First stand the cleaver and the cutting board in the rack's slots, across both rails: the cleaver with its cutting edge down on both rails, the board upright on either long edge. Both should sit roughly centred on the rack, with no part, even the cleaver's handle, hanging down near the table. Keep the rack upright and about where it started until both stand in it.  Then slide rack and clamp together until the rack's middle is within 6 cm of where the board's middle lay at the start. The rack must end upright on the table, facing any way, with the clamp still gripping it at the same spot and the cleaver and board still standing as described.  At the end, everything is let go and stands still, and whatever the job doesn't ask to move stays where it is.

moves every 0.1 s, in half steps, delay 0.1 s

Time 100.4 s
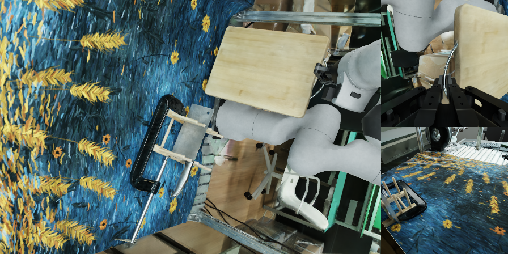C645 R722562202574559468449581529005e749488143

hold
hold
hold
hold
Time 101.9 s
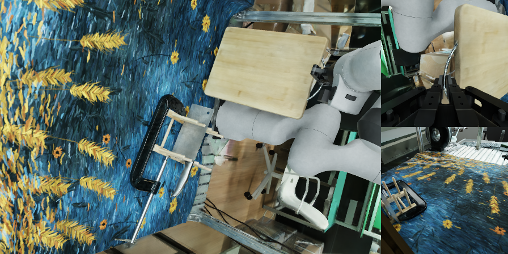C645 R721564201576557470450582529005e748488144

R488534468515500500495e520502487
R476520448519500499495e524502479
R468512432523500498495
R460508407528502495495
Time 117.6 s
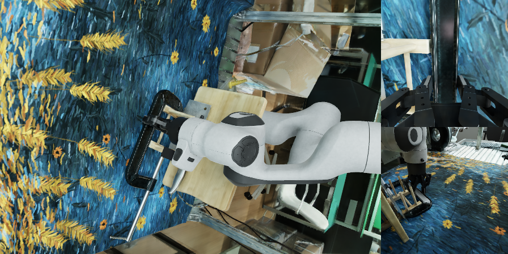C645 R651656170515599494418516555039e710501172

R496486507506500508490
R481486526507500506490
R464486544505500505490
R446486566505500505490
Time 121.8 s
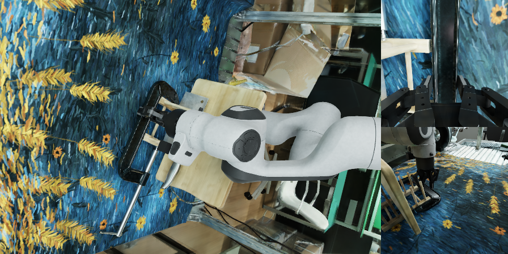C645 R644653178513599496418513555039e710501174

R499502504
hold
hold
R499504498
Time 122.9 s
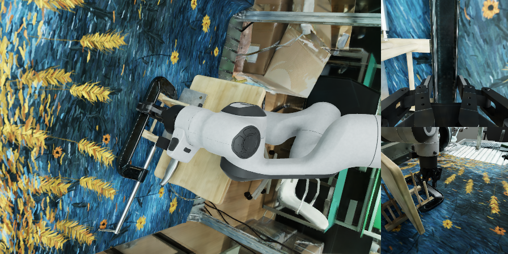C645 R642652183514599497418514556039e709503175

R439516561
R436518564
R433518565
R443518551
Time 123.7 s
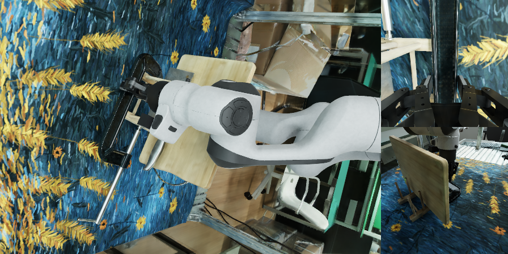C645 R627650201515599496419514556039e704510183

R432530571
R441532559
R435534568
R429536573
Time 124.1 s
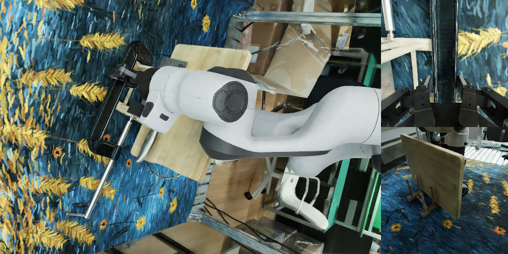C645 R621649208515599496419514556039e701514186

R439536561
R432538569
R430540571
R434544563
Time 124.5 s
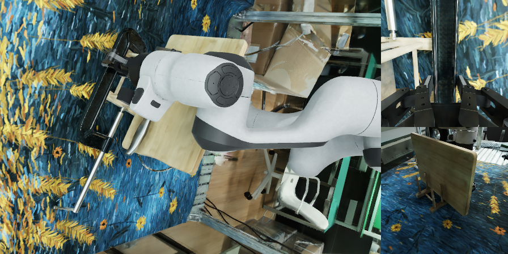C645 R613647217514599497419514557032e698518189

R447558552500498500469
R463580532497498497478
R472594522495496495485
R500500500500500500494
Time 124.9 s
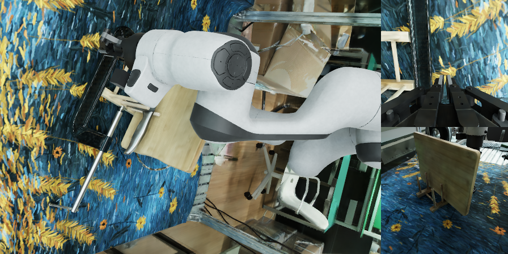C645 R605642227512599498419511557001e697521190

R500500500
R508504492
R512530485
R514558479495500497499
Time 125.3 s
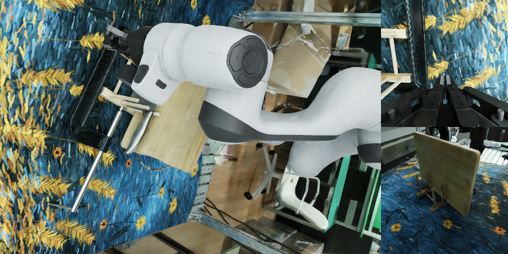C645 R603633230510599501419508558001e697520190

R515574475493500496499
R515578475493500496499
R512570478494500498499
R501552488
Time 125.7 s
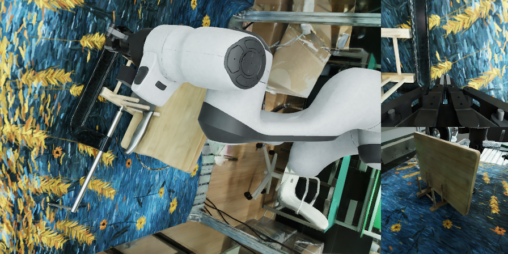C645 R606639227513599498419512557001e697521191

R495528497
R493506504
R494494507
R497490505
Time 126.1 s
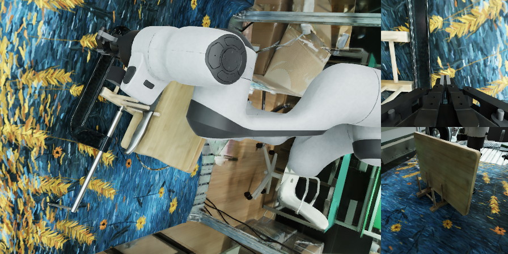C645 R606644226512599497419512557001e696523192

R499492504
R501492502
R501492502
R502494501
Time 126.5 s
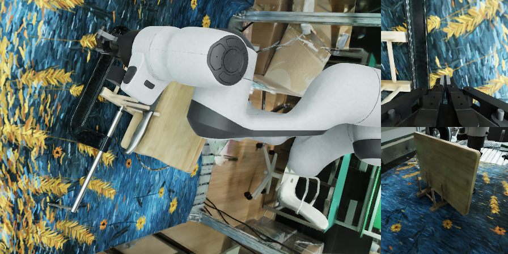C645 R605643227511599498419510557001e696523192

R502496501
R504498499
R504500499
R504502499
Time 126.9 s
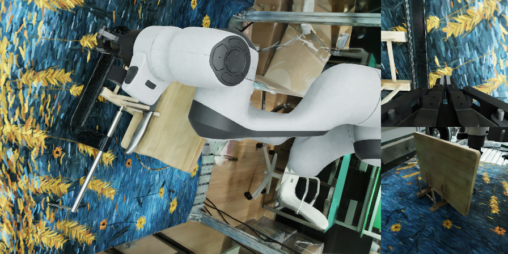C645 R605642227511599498419510557001e696523192

R504502499
R509502490497500497540
R515504481495500495540
R529510460489502493540
R540514442486504492540
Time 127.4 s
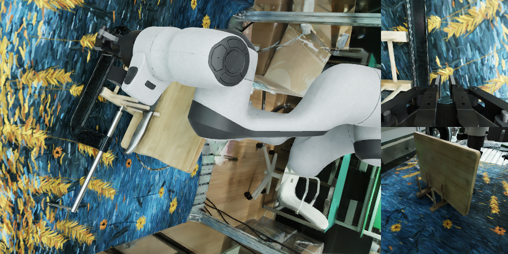C645 R606644226512599497419511557022e697522192

R544520433484506492539
R546524433481506493530
R541524447485506494522
R533524459486504496513
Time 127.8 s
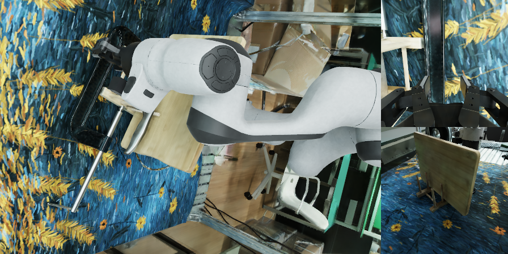C645 R612648218517598492420518557058e697522192

R522518471490504499500
R512512476491504502500
R505506483493504504500
R497500487493506504500
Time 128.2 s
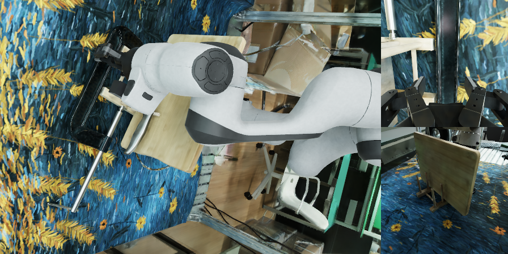C645 R616651215519598490420521557062e697521192

R495498488493506504500
R494496490494504507500
R494496490495504505500
R494496490495504505500
R496498493495502505500
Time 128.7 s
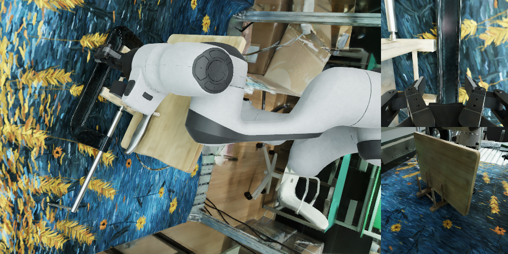C645 R616651214518598489421521558062e698521192

R495500495
R499500498
hold
hold
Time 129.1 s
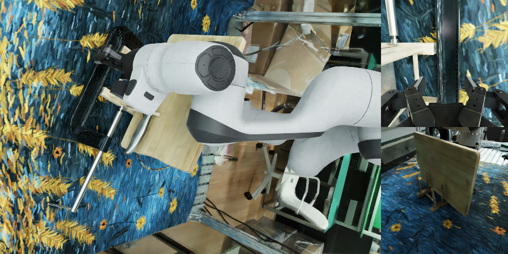C645 R615651214517598487422521558062e698521192

hold
hold
R499508502
R501514504
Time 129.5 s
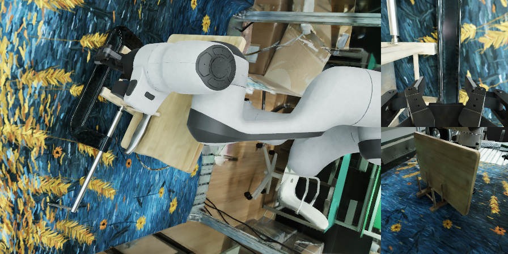C645 R615651214517598487421521557062e698521192

R500524508502500501500
R501534511503500503500
R499534512
R501534513
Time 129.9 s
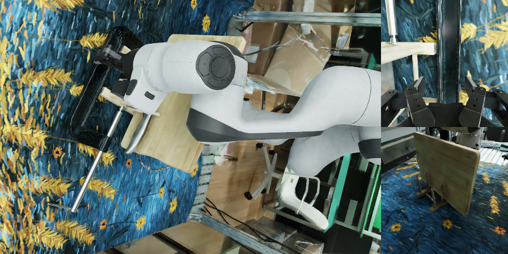C645 R616652214515598487421520558062e698521192

R499528512
R497522512
R495518511
R495516511
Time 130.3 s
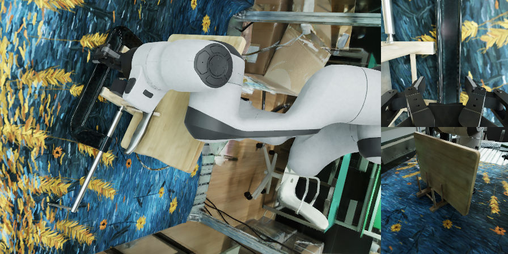C645 R616654214515598487421519558062e698522193

R495516511
R495512511
R494508509
R492502506
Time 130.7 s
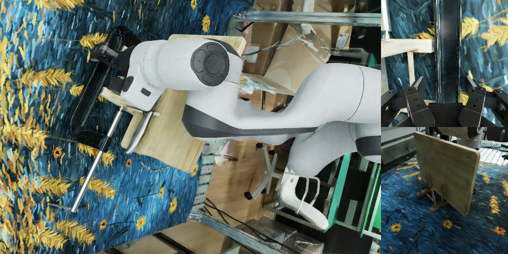C645 R616656215515598488421519558062e698523193

R493500502
R496498499
hold
hold
